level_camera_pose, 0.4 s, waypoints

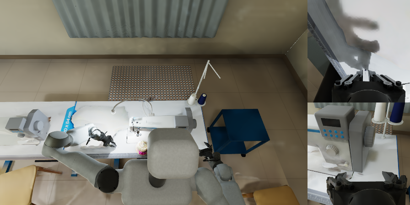R 356 1237 411, -23 62 75, 96 1 29, 89. L -292 1401 443, 48 87 -14, 28 0 96, 15. Camera 1414, 2 85 53, 100 -2 0
R589809353477562575596501529089 L427850361548587486528500596015

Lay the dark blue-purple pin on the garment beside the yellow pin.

L427851361
